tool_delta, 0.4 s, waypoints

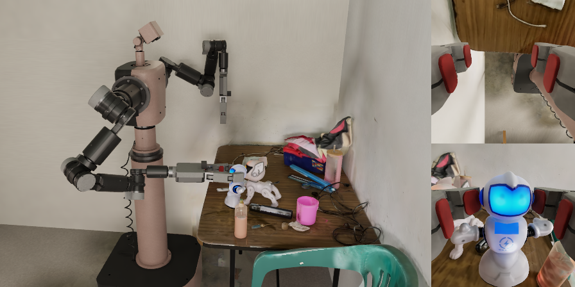R 102 669 1482, 100 4 6, 7 -11 -99, 65. L 45 657 2205, 0 100 -2, -7 -2 -100, 105. Camera 875, 0 34 94, 100 0 0

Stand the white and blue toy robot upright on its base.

R480481433504514508452 L499497501500500500501
